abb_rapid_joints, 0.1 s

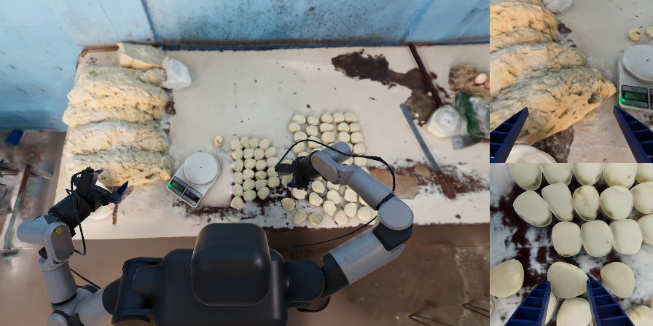R joints -80 -84 83 -100 66 -60 28, 373 -243 51, 1 34 -94, 100 -1 1, 40. L joints 19 51 55 -124 -89 -77 -65, 338 409 186, 74 -31 -60, -39 -92 -1, 102. Camera 67 -46 1144, 33 -2 -95, -1 -100 2
T_ROB_R: MoveAbsJ [-80.2,-83.6,82.5,-99.8,66.4,-59.9,27.6], vmax, fine, tool0;
T_ROB_R: g_MoveTo 39.7;
T_ROB_L: MoveAbsJ [19.2,50.8,55.3,-124.1,-88.6,-77.5,-64.8], vmax, fine, tool0;
T_ROB_L: g_MoveTo 102.2;

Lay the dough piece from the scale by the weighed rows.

T_ROB_R: MoveAbsJ [-79.2,-85.1,81.9,-101.0,66.7,-60.2,27.0], vmax, fine, tool0;
T_ROB_R: g_MoveTo 37.3;
